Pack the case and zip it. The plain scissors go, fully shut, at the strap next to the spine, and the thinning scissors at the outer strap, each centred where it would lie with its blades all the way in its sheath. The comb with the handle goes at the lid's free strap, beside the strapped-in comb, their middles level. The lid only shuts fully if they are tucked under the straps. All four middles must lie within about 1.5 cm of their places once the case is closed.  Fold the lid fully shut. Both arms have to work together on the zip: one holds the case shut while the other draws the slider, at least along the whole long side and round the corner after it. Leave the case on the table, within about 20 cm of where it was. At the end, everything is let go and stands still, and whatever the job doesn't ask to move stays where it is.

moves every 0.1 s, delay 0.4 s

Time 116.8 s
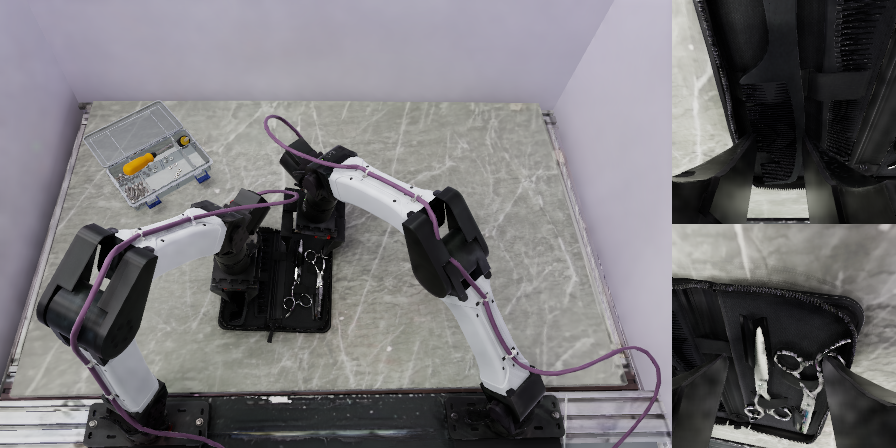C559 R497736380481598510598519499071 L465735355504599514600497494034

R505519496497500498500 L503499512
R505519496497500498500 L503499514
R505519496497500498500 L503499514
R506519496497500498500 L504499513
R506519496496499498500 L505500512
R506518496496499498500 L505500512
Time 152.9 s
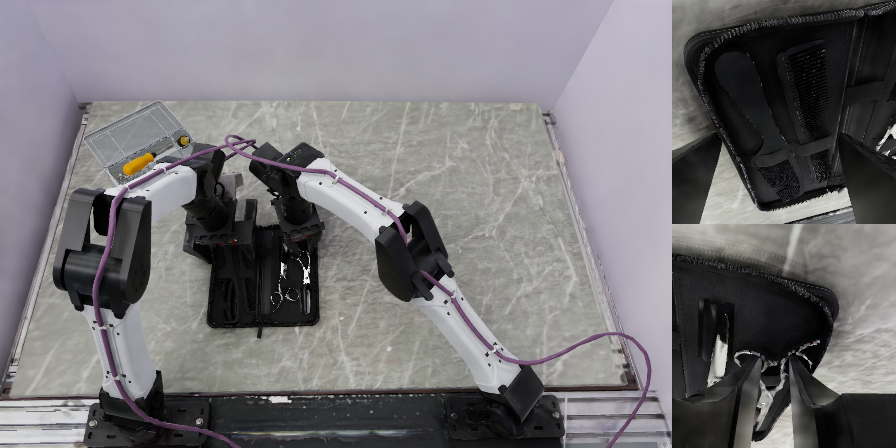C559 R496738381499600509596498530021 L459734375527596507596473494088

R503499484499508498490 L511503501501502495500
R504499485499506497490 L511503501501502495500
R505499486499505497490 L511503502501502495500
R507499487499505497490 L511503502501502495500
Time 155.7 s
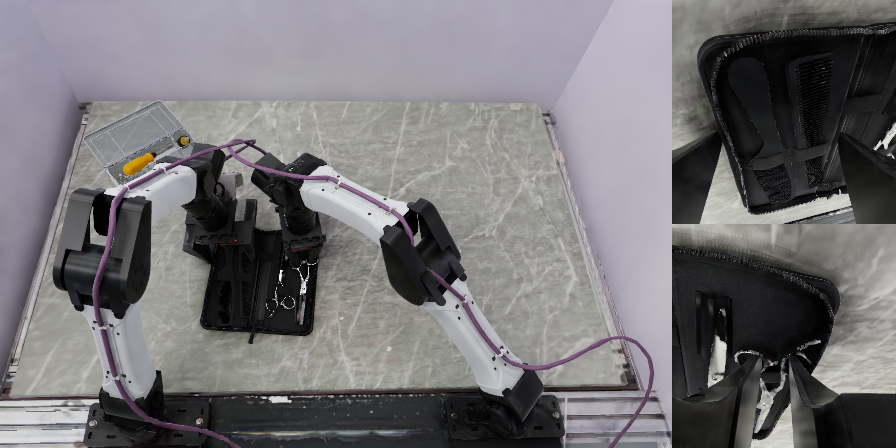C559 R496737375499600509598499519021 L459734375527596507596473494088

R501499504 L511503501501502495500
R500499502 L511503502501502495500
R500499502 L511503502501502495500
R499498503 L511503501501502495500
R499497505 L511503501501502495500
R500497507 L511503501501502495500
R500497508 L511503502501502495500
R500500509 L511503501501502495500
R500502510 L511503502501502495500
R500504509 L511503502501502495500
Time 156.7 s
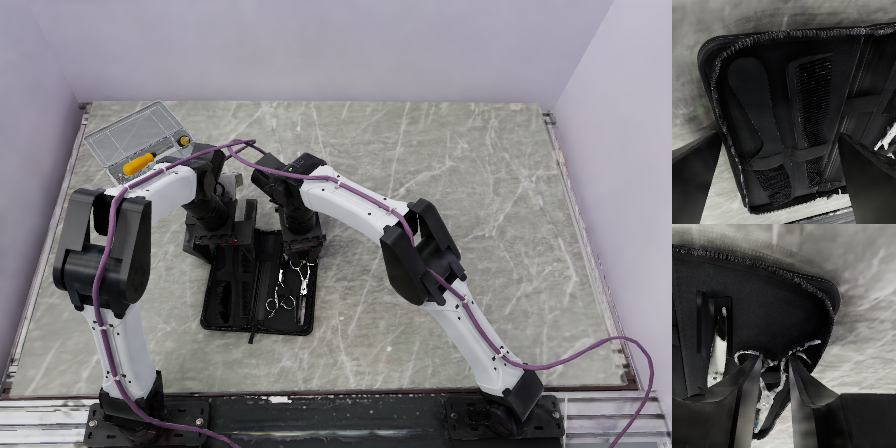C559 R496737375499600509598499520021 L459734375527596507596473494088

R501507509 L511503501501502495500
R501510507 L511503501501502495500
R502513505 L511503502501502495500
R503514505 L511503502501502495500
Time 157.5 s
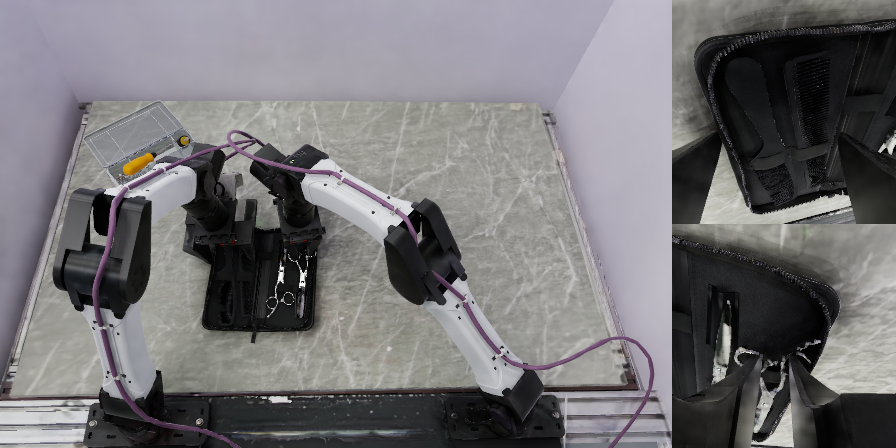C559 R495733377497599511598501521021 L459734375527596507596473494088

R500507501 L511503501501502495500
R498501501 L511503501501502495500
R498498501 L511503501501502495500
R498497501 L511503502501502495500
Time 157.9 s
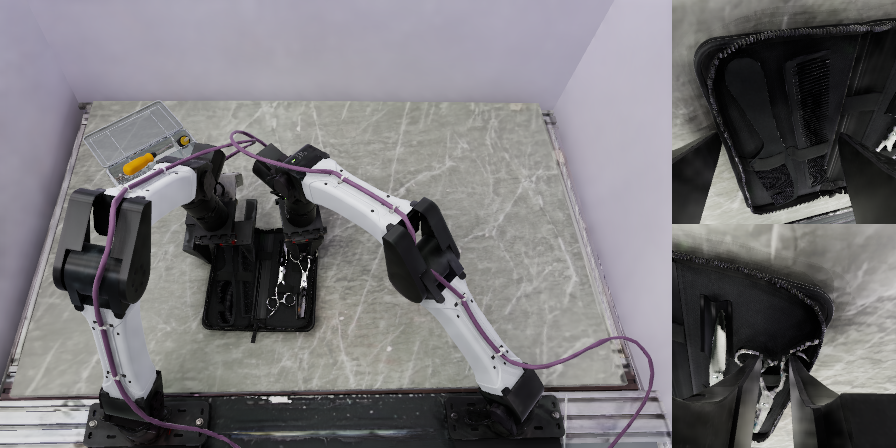C559 R497736378499600509598500520021 L459734375527596507596473494088

R498497501 L511503501501502495500
R499497500 L511503501501502495500
R499497500 L511503502501502495500
R499498500 L511503502501502495500
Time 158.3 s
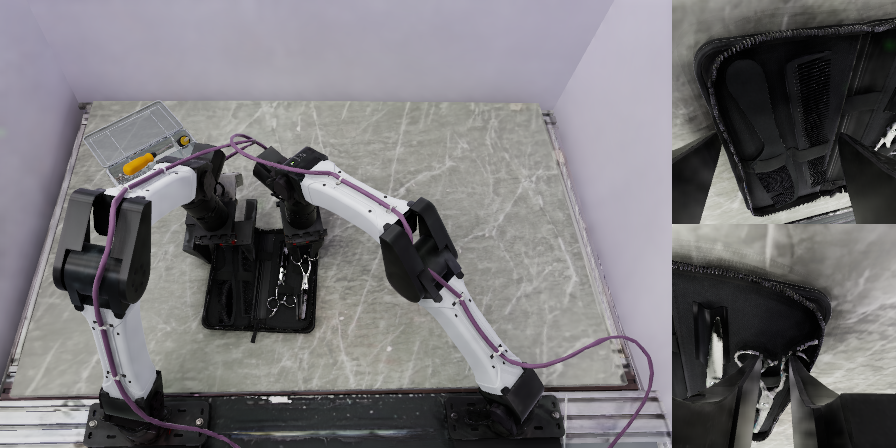C559 R497737378499600509598499520021 L459734375527596507596473494088

R499498500 L511503501501502495500
R499498500 L511503501501502495500
R499498500 L511503501501502495500
R499498500 L511503501501502495500
R499498500 L511503502501502495500
R499498500 L511503502501502495500
R499498500 L511503501501502495500
R499498500 L511503502501502495500
R499498500 L511503502501502495500
R499498500 L511503501501502495500
R499498500 L511503501501502495500
L511503501501502495500
R499497500501500503490 L511503501501502495500
R500496500501499506490 L511503502501502495500
R500495499501499509490 L511503502501502495500
R501494500501498510490 L511503501501502495500
R500495502501498510490 L511503501501502495500
R499497504501497509490 L511503501501502495500
R498497503501497507490 L511503502501502495500
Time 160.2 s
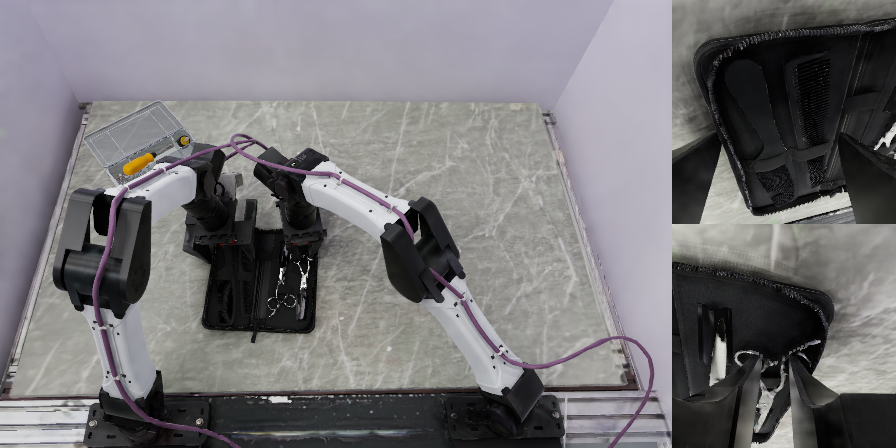C559 R496737378496599510598502520021 L459734375527596507596473494088

R497497503501496505490 L511503501501502495500
R496497502500496503490 L511503501501502495500
R497498501500496502490 L511503501501502495500
R496497501500497501490 L511503502501502495500
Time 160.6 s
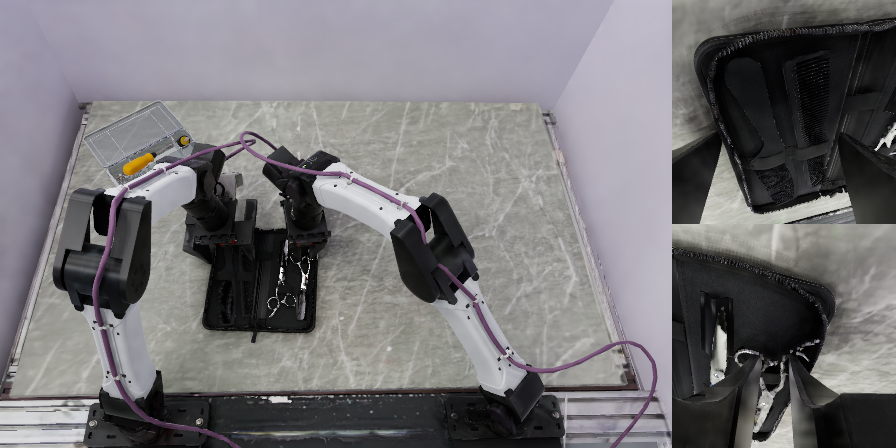C559 R496737377489599510598509520021 L459734375527596507596473494088

R495498501500496501490 L511503501501502495500
R495498501500496501490 L511503501501502495500
R496500500500497501490 L511503501501502495500
R496502499 L511503502501502495500
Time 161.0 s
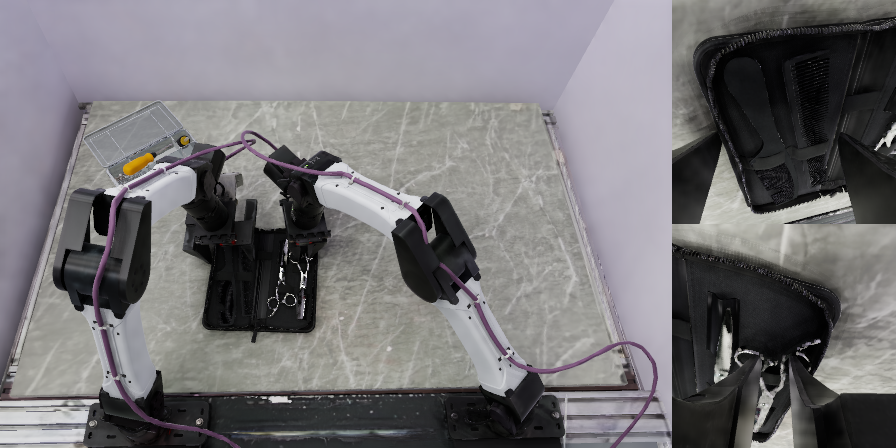C559 R495737378486598510597511521021 L459734375527596507596473494088

R497503499 L511503502501502495500
R497502499 L511503501501502495500
R497502499 L511503501501502495500
R497502499 L511503501501502495500
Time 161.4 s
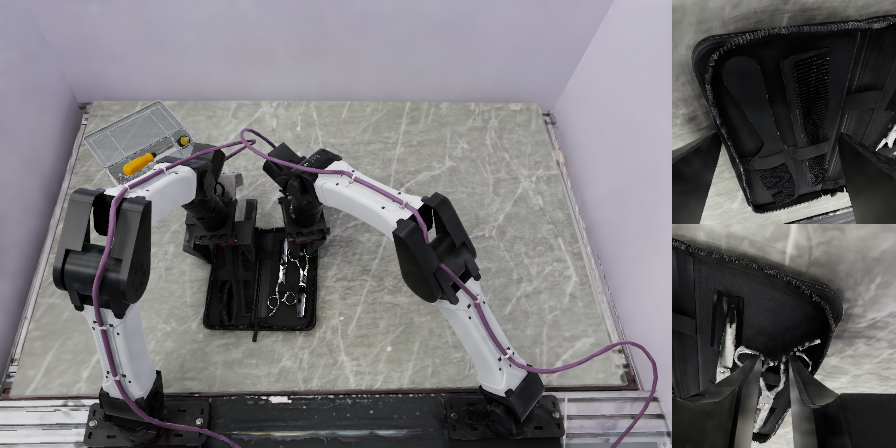C559 R495735378485598511597512523021 L459734375527596507596473494088

R497503500 L511503501501502495500
R498504500 L511503501501502495500
R498504500 L511503502501502495500
R498504499 L511503501501502495500
R498503499 L511503501501502495500
R498503500 L511503501501502495500
R499503500 L511503502501502495500
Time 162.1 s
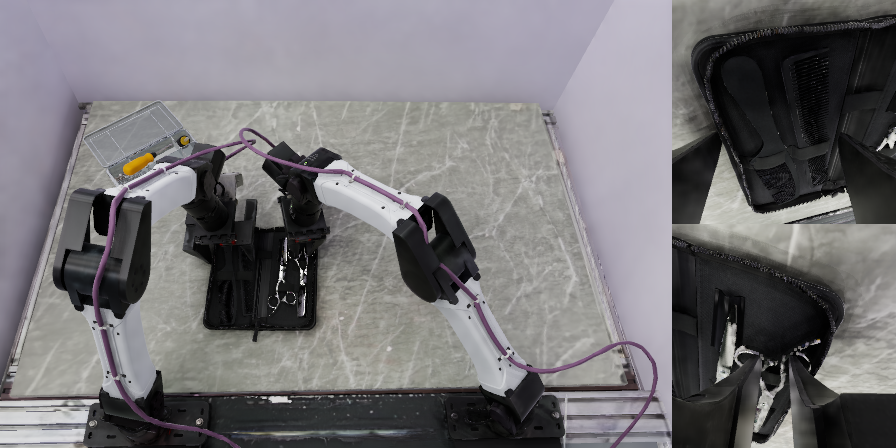C559 R494735379485598511596512524021 L459734375527596507596473494088

R498503500 L511503501501502495500
R498503499 L511503502501502495500
R499502500 L511503501501502495500
R499502500 L511503501501502495500
R499502500 L511503501501502495500
R499502500 L511503501501502495500
L511503501501502495500
L511503501501502495500
R499501500500499500490 L511503502501502495500
R498501500500497500490 L511503502501502495500
R498502500500496500490 L511503501501502495500
R498501501500495500490 L511503501501502495500
R498500500500494500490 L511503501501502495500
R497499500500494500490 L511503501501502495500
R497500499500495500490 L511503502501502495500
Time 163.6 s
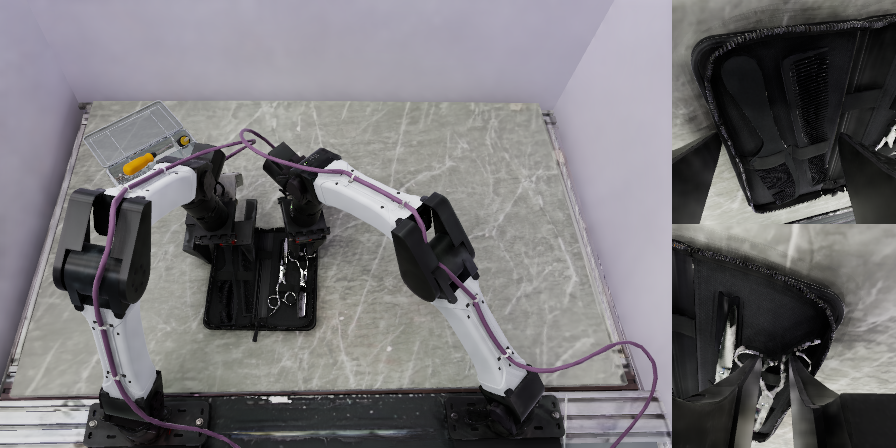C559 R495736379485598510596512525021 L459734375527596507596473494088

R497501498499495500490 L511503502501502495500
R497503497499496500490 L511503501501502495500
R498504497499496500490 L511503502501502495500
R497503496499497500490 L511503501501502495500
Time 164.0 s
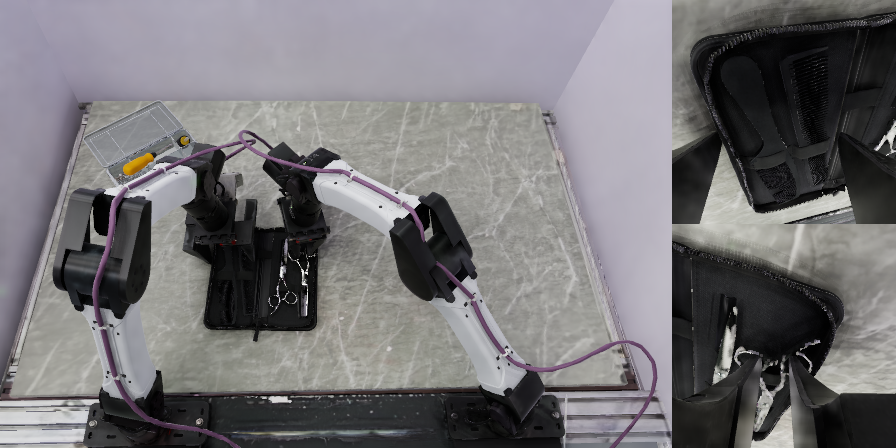C559 R495737379485598509595512527021 L459734375527596507596473494088

R498503496500497499490 L511503501501502495500
R497503496500497499490 L511503502501502495500
R498503496500497499490 L511503501501502495500
R498503496500497499490 L511503501501502495500
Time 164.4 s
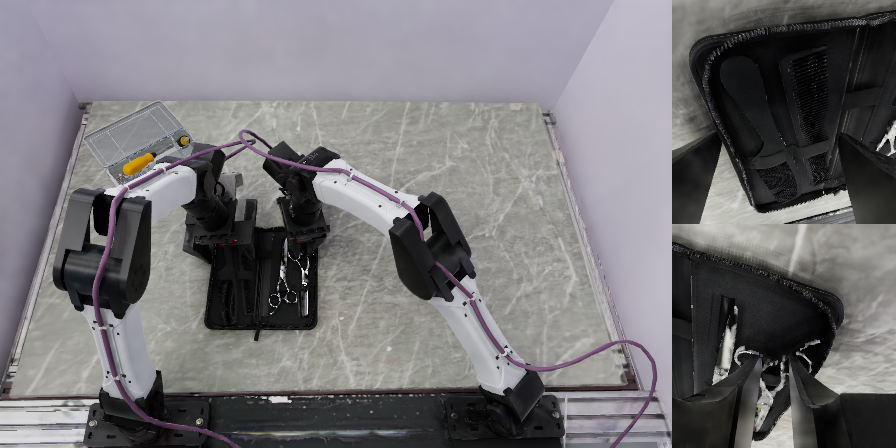C559 R495737380485599509595512528021 L459734375527596507596473494088

R498503496500497499490 L511503501501502495500
R498503496500497499490 L511503502501502495500
R498503497500497499490 L511503501501502495500
R498503497500497499490 L511503502501502495500
R498503496500497499490 L511503501501502495500
R498503496500497500490 L511503502501502495500
R498503496500497500490 L511503501501502495500
R498503496500497500507 L511503501501502495500
R498503496500497500500 L511503501501502495500
R498503496500497500500 L511503502501502495500
R498503496500497500500 L511503502501502495500
R498503496 L511503501501502495500
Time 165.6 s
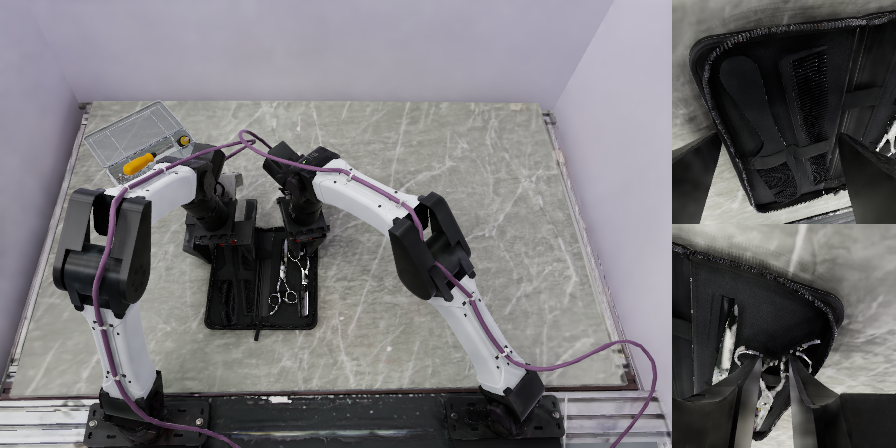C559 R495737380485599508595512528021 L459734375527596507596473494088

R498503497500497500514 L511503501501502495500
R499503496 L511503501501502495500
R499503497 L511503502501502495500
R501503497500499498493 L511503502501502495500
R501503497500499498493 L511503502501502495500
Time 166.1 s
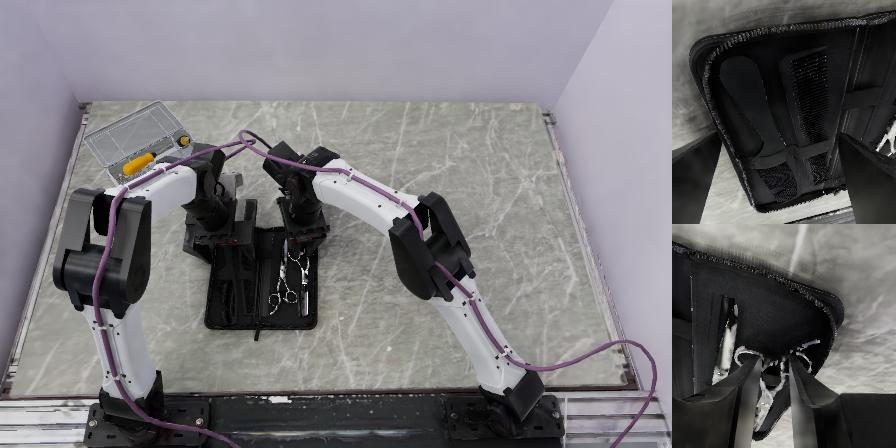C559 R494737380485599508595512529022 L459734375527596507596473494088

R501503497500499498494 L511503501501502495500
R500503498 L511503502501502495500
R500503498 L511503501501502495500
R500503498 L511503502501502495500
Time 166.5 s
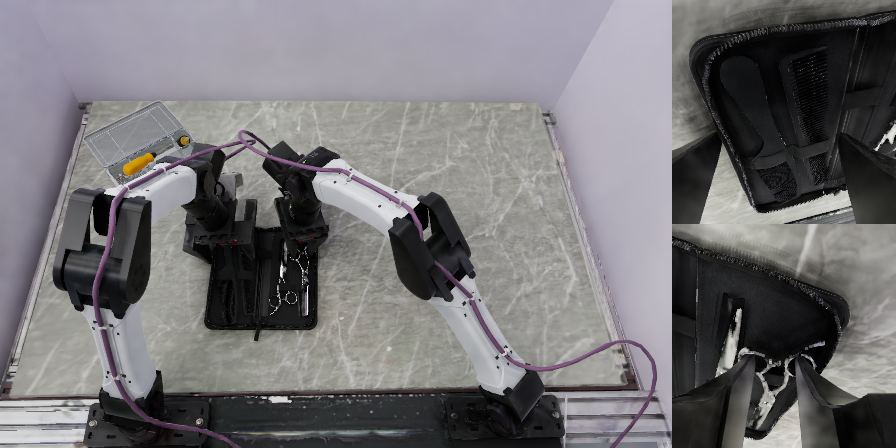C559 R494737379484598507594513531026 L459734375527596507596473494088

R500503498 L511503501501502495500
R500503498 L511503502501502495500
R500503498 L511503501501502495500
R500503498 L511503502501502495500
R500503498 L511503501501502495500
R500503498 L511503501501502495500
R500503498 L511503502501502495500
R500503498 L511503502501502495500
R500503498 L511503502501502495500
R500503498 L511503502501502495500
R500503498 L511503501501502495500
R500503498 L511503502501502495500
R501502498 L511503502501502495500
R502501498 L511503501501502495500
R502501498 L511503502501502495500
R503499498501501499500 L511503502501502495500
R503499499 L511503502501502495500
R503498499 L511503501501502495500
R503498499 L511503502501502495500
R503498499 L511503502501502495500
R503498499 L511503501501502495500
R503498498 L511503502501502495500
R503498499 L511503501501502495500
R503498499 L511503501501502495500
R503498499 L511503502501502495500
R503498499 L511503501501502495500
R503498499 L511503502501502495500
R503498498 L511503502501502495500
R503498499 L511503502501502495500
R503498499 L511503502501502495500
R503495499501501500500 L511503501501502495500
R503492499502501501500 L511503501501502495500
R502488500503501501500 L511503501501502495500
R502484501503501502500 L511503501501502495500
R501480502504501503500 L511503502501502495500
R500475502505501503500 L511503502501502495500
R500475502505501503500 L511503501501502495500
R500475502504501503500 L511503502501502495500
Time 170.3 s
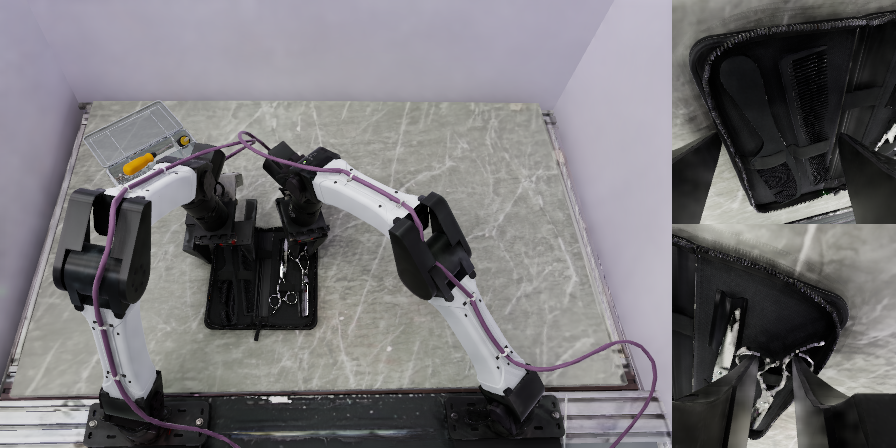C559 R494737379484598508594513531026 L459734375527596507596473494088

R500475502504501503500 L511503501501502495500
R500475502504501503500 L511503502501502495500
R500475502504501503500 L511503502501502495500
R500475502504501503500 L511503501501502495500
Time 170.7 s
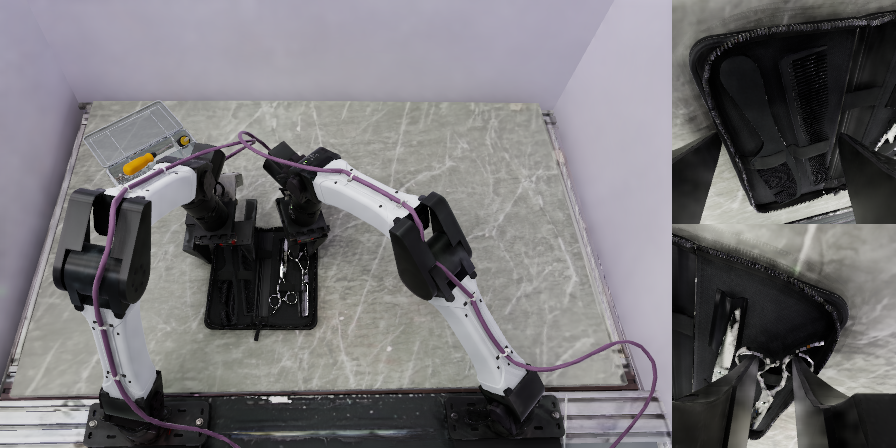C559 R494737379483598508594513532025 L459734375527596507596473494088

R500476502504501503500 L511503502501502495500
R501479502504501502500 L511503501501502495500
R502487502 L511503502501502495500
R508500499500501497500 L511503502501502495500
R511511498498502494500 L511503501501502495500
R512514498497502494500 L511503502501502495500
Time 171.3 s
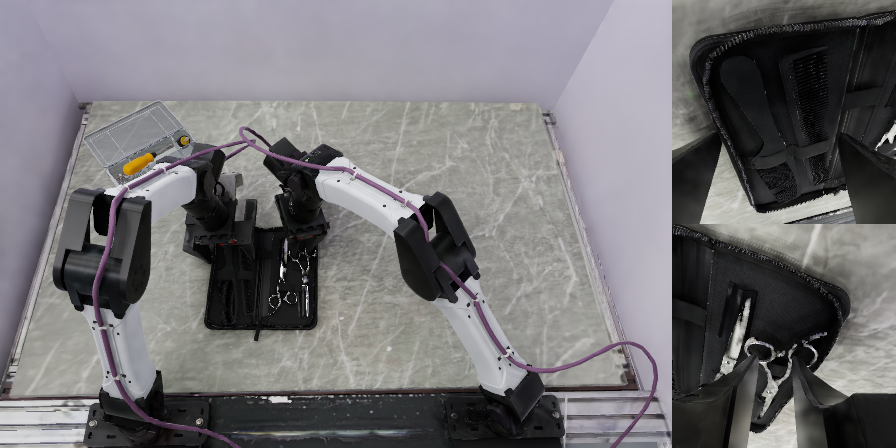C559 R493732380479597510593516532025 L459734375527596507596473494088

R510511499498502495500 L511503502501502495500
R508511499498502495500 L511503501501502495500
R506510499498501496500 L511503502501502495500
R504509499499501497500 L511503502501502495500
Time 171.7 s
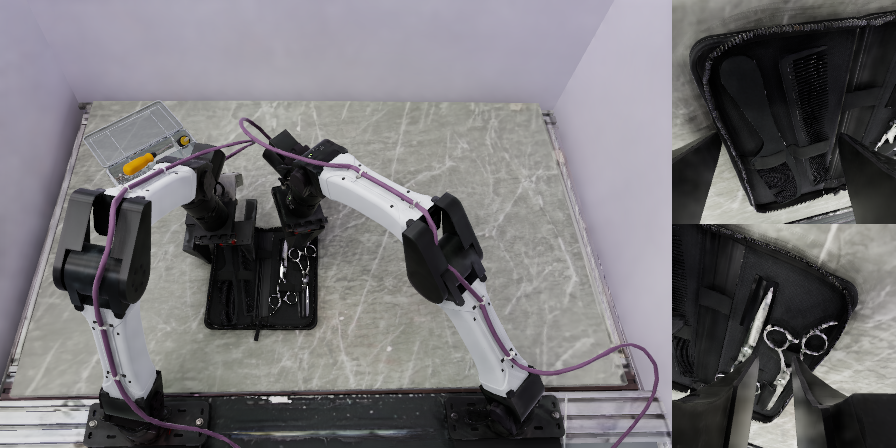C559 R491728380476596513592519533025 L459734375527596507596473494088

R503508500 L511503502501502495500
R501507500 L511503501501502495500
R500505501 L511503502501502495500
R499503501 L511503502501502495500
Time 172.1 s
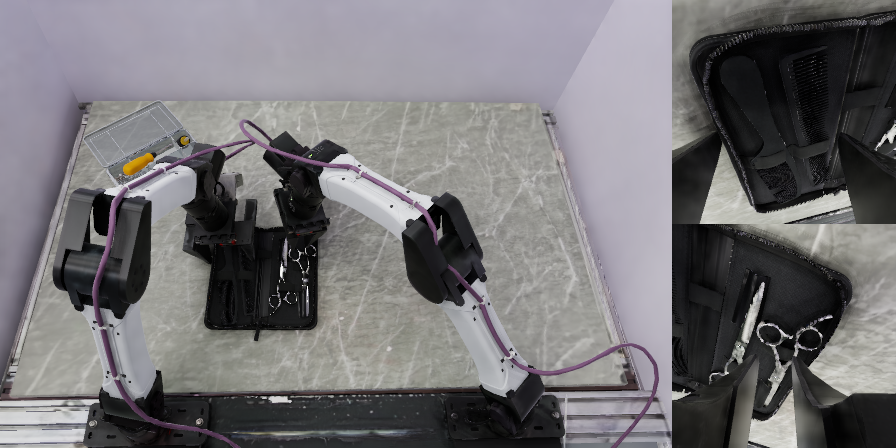C559 R493729379479597512593517533025 L459734375527596507596473494088

L511503502501502495500
R498499501 L511503502501502495500
R498497501 L511503502501502495500
R498497501 L511503502501502495500
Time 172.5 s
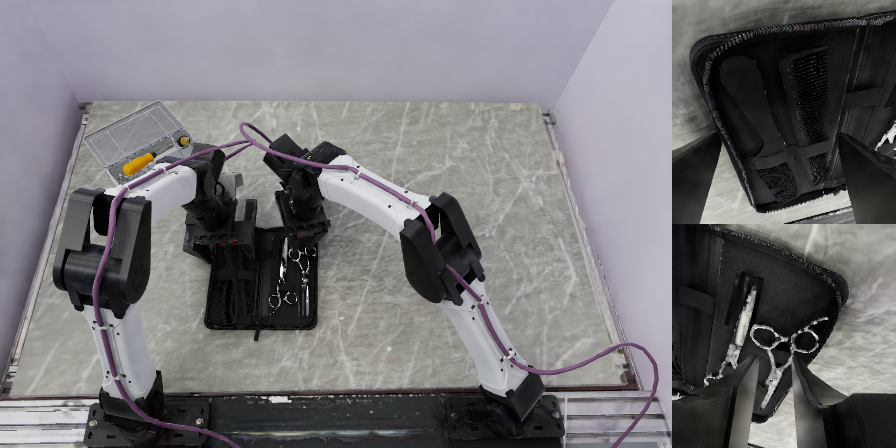C559 R494731379481597511594515532025 L459734375527596507596473494088

R498497501 L511503501501502495500
R499497501 L511503501501502495500
R499497501 L511503502501502495500
R499499503 L511503502501502495500
R499501504500500500500 L511503501501502495500
R499504505 L511503501501502495500
R499507505498499499500 L511503502501502495500
R499507505 L511503502501502495500
